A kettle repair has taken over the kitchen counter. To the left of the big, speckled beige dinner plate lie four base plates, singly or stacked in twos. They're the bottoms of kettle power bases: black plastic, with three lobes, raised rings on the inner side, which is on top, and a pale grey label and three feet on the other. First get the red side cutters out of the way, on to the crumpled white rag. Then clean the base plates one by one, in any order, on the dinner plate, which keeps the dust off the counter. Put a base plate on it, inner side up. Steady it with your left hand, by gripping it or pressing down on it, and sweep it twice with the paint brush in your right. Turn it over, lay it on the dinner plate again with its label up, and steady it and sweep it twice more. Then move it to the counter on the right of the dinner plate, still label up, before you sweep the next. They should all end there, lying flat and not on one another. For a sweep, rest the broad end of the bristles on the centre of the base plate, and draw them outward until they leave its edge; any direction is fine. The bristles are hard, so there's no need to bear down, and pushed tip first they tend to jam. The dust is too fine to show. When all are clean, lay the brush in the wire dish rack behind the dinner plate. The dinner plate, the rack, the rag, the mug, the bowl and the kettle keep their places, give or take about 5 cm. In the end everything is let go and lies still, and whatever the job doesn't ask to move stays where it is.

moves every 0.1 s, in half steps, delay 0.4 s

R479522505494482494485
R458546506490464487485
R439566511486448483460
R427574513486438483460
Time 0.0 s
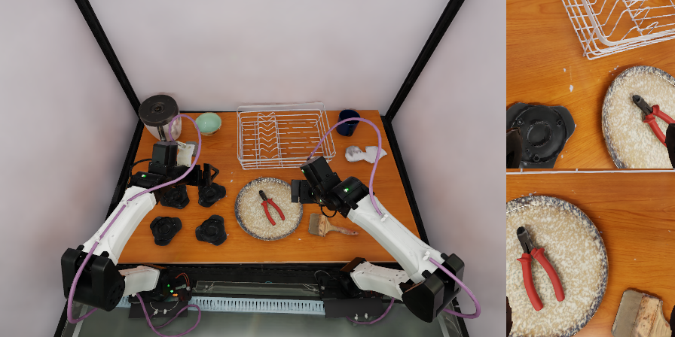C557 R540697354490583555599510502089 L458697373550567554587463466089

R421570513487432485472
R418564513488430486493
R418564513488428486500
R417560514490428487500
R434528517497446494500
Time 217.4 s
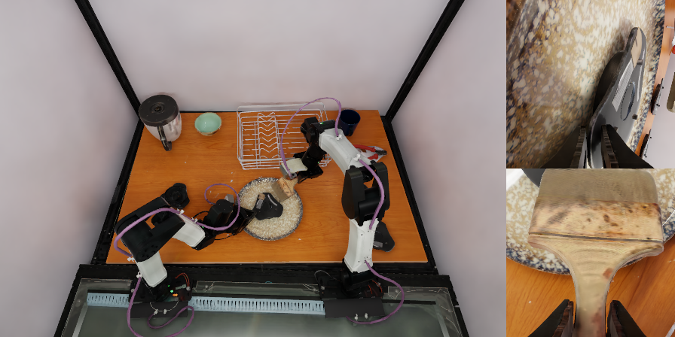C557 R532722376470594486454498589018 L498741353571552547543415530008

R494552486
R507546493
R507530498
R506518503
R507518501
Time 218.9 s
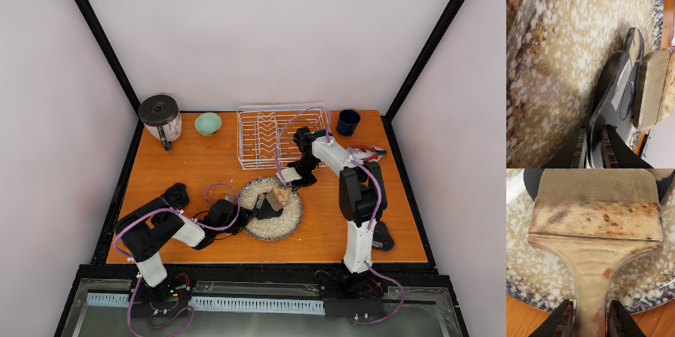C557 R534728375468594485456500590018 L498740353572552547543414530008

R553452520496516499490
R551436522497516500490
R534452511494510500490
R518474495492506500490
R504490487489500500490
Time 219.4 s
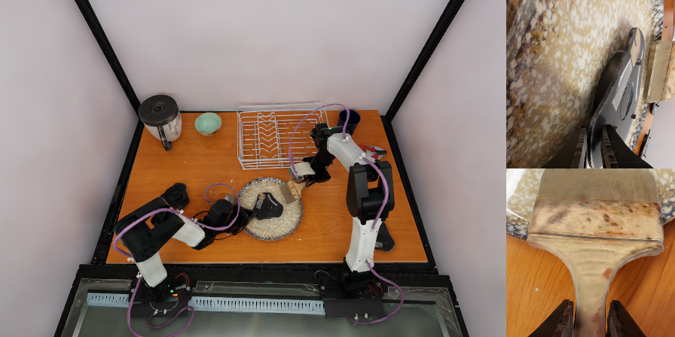C557 R546727380470595490469500595018 L498740353572552547543414530008

R500496489492500500490
R498496493493500502490
R499496496
R499496499
hold
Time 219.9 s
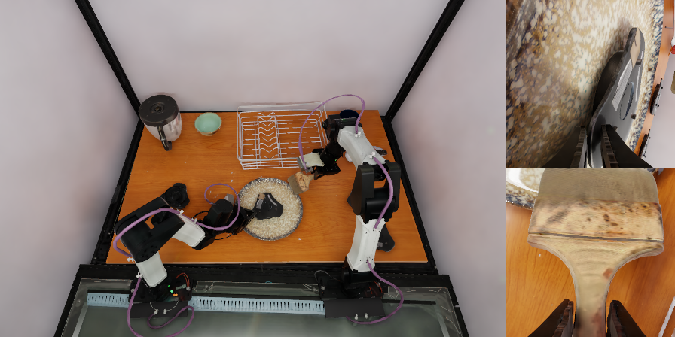C557 R552721382469595492474500597018 L498740353572552547543414530008

R499504499
R497506497
R499504499
hold
hold
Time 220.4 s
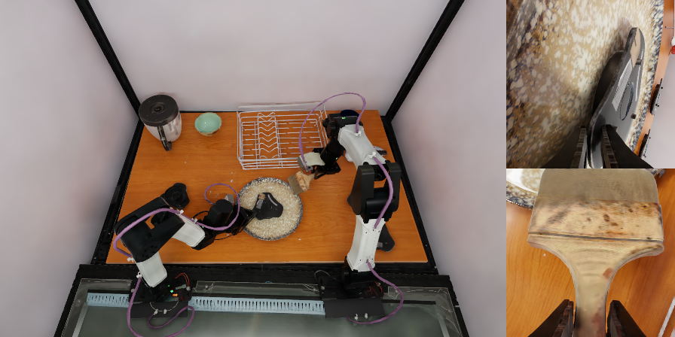C557 R552720382470595491474501597018 L498740353572552547543414530008

hold
hold
hold
hold
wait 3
R513454490 L501500501501500499490
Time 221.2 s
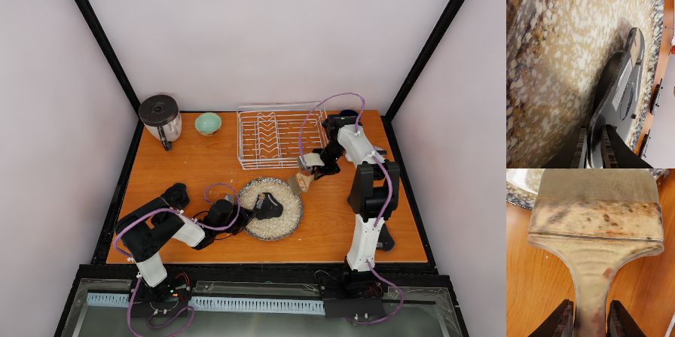C557 R551721382469594489474502597018 L498740353572552547543414530008

R525410477503502497490
R546394478508516494490 L504468504507500493494
R567396476515530490490 L506440506511500488495
R582416479521542487490 L509400508519500480495
R585434487522548483490 L509370508526500473495
R583458491521552481490 L528368511525500474500
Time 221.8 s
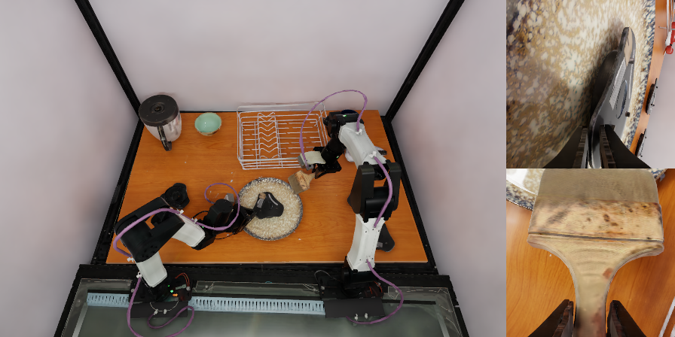C557 R553715382469594490476502597018 L499739353572550548541413528006

R582472501521554481490 L548378513519500477500
R584476508522556480490 L590412525510500487500
R587470514526556478490 L621430536501500493500
R588466515529556478490 L638454544494498500499
R588464515531556477490 L635488544487496507499
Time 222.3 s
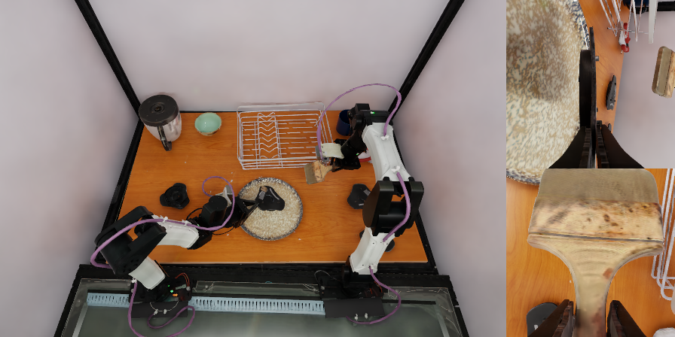C557 R567702379473596508501492600018 L502720355578533553529406516002

R589464517531558477490 L628502543483494512499
R591462518532558478490 L627502541483494512499
R591462518532560478490 L625508546485494510499
R594460518532560478490 L625520549486494512499
R570468517527546481490 L597546543486494514499
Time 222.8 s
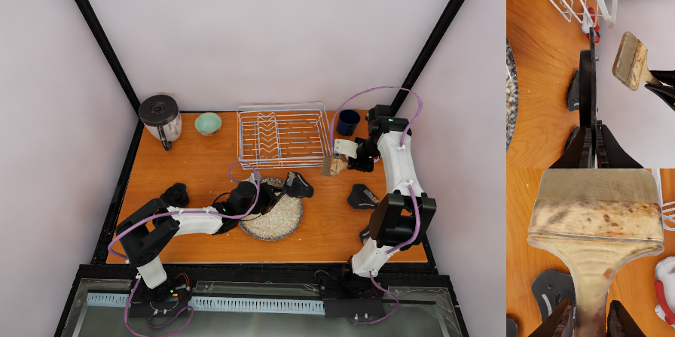C557 R581697379487596525530480593018 L530709362581531550528405514002

R548474516521530484490 L570564537486494514499
R531482514515518487490 L539562526488494513499
R523484511514512488490 L529546522492496509499
R521486509513510490490 L522520518496496504499
R520486508513510490490 L519502515
